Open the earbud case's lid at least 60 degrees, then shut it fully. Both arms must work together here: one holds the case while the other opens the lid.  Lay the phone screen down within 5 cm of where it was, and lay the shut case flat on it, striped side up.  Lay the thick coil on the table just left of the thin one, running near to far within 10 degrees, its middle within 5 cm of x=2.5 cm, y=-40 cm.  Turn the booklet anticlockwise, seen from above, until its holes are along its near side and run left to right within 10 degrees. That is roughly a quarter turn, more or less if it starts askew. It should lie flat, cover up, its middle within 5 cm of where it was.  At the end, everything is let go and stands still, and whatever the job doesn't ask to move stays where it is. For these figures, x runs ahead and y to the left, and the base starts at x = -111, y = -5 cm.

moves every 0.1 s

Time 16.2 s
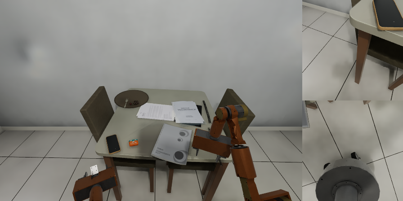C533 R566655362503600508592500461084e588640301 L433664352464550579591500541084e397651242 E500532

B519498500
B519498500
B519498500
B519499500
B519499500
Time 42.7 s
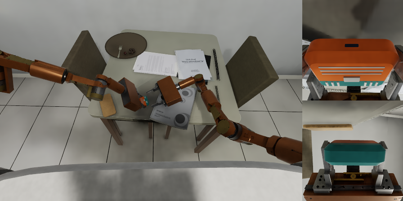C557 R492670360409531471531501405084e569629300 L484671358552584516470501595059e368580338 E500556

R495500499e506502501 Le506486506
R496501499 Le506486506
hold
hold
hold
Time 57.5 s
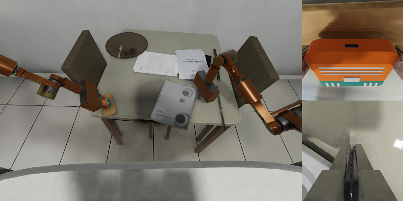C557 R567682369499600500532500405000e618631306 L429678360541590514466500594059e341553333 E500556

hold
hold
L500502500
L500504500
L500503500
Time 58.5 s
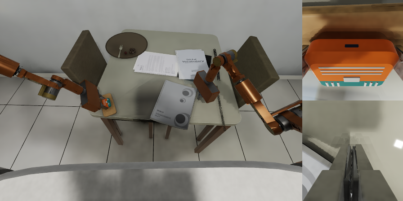C557 R567682369499600500532500405000e618631306 L429681360542590514466501594059e342554333 E500556

L500504500
L500504499
L500500500
L500500500
hold
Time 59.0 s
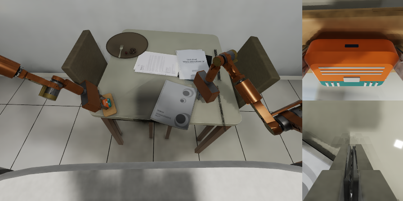C557 R567682369499600500532500405000e618631306 L429681360542590514466501594059e342555333 E500556

L500500500
L499499499
hold
L499500500500500500515
L500500500500500500515
L500500500500500500509
hold
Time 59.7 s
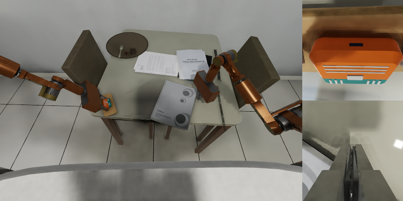C557 R567682369499600500532500405000e618631306 L430681360543589514466502594074e341554333 E500556

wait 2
L500490500
L500481500
L500478501
L501477502
L515486503501495500460
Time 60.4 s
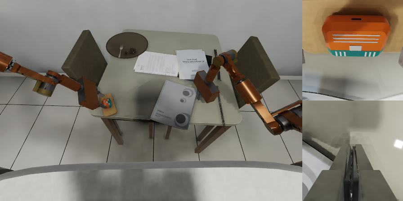C557 R567682369499600500532500405000e618631306 L430672360542590515464501593064e341549333 E500556

L530495503501491499460
L533500501501492499460
L521502499501495499462
L517501499500495499479
L517501500500495500500
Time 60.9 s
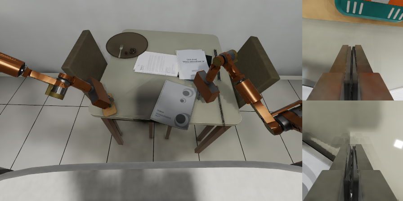C557 R567682369499600500532500405000e618631306 L441672361540589521453500588000e344558334 E500556

L516500500501496500500
L514500500501496500500
L511501500
L508500500500498499500
L507500500
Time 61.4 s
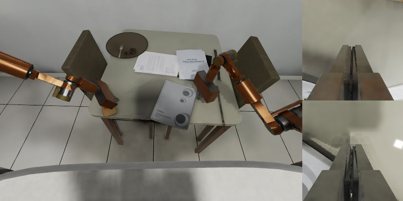C557 R567682369499600500532500405000e618631306 L449672361540588524448500585000e348563335 E500556

L506500500500498500500
L506500500
L506500500500499500500
L506500500
L504500500500499500500
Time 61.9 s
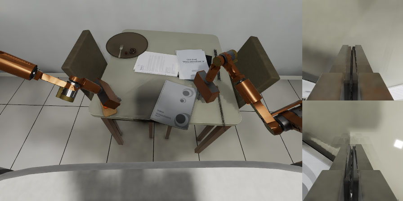C557 R567682369499600500532500405000e618631306 L451672361539588525446500584000e350564336 E500556

Le498506498
Le497505498
hold
hold
hold
R501502499
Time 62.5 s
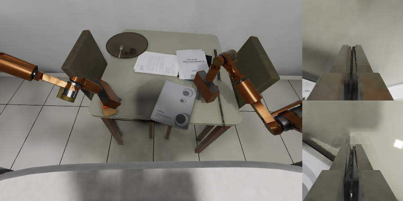C557 R567682369499600500532500405000e618631306 L452672361539588526445500584000e349566335 E500556

R501504499
R501503500
R500503500
R500505499
R501503499
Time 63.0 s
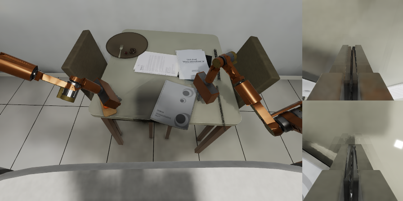C557 R567684369499600500532500405000e619632305 L452672361539588526445500584000e349566335 E500556

R500502500
R500503500
R500503500 Le497505498
R501503500 Le497505497
R500503500
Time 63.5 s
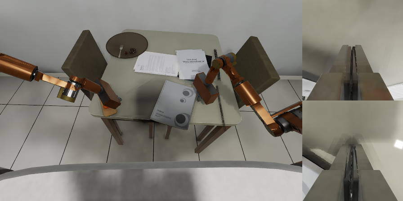C557 R567685369499600500532500405000e619632305 L452672361539588526446500584000e349567335 E500556

R500503500
R500500500
R500500500
R500500500
R500498500
R501498499
hold
R500498500 L515500501501496500500
R500496500 L530501502501491499500
R500496500 L536501500501490499500
R500498500 L523501498500495499500
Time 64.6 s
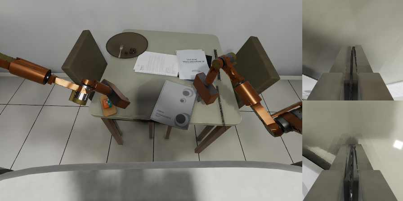C557 R567685368499600500532500405000e619632304 L462672362537588531436500577000e359574337 E500556

L521501500501495499500
L530501503501491499500
L536501500501491499500
L521500500501494500500
L522500499501494499500
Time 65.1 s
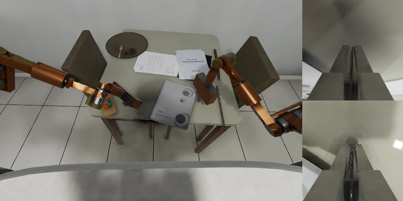C557 R567685368499600500532500405000e619632304 L475672364532587538426498567000e372581339 E500556

L531501502501491499500
L537501500501491499500
L521500500501495499500
L522500500501494499500
L530501502501491500500
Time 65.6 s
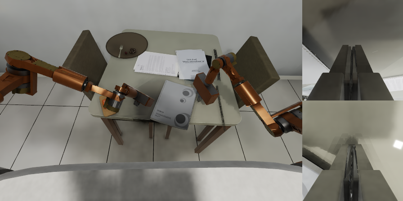C557 R567685368499600500532500405000e619632304 L488673366527586545416498555000e388586339 E500556

L536501500501491499500
L522500500500494499500
L522500500500494499500
L530501502501491499500
L537500499501491499500
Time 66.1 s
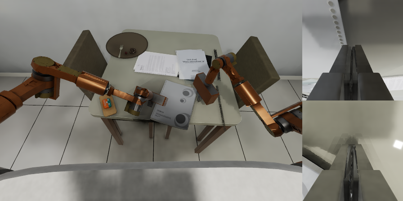C557 R567685368499600500532500405000e619632304 L504674366521585549409499541000e407590336 E500556

L522500500501495500500
L523500498501495500500
L530501501501491499500
L535500500501490499500
L523500499501494499500
